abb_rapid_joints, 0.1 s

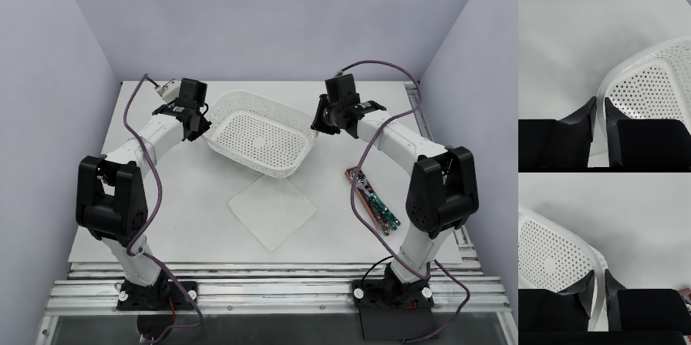R joints 19 106 83 -24 5 31, 462 -135 136, 67 15 -73, -11 -95 -30, 14. L joints -15 103 80 -29 -22 -48, 454 224 131, 64 21 -74, 55 -79 25, 13. Camera -114 43 856, 50 -1 -87, -1 -100 0
T_ROB_R: MoveAbsJ [19.4,106.3,83.3,-23.5,5.1,31.0], vmax, fine, tool0;
T_ROB_R: g_MoveTo 13.9;
T_ROB_L: MoveAbsJ [-15.1,103.1,79.8,-29.3,-22.1,-47.7], vmax, fine, tool0;
T_ROB_L: g_MoveTo 13.2;

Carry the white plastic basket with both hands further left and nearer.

T_ROB_R: MoveAbsJ [22.6,112.3,91.2,-24.9,0.9,24.8], vmax, fine, tool0;
T_ROB_R: g_MoveTo 0.0;
T_ROB_L: MoveAbsJ [-12.6,93.9,71.5,-30.0,-27.0,-51.2], vmax, fine, tool0;
T_ROB_L: g_MoveTo 0.0;
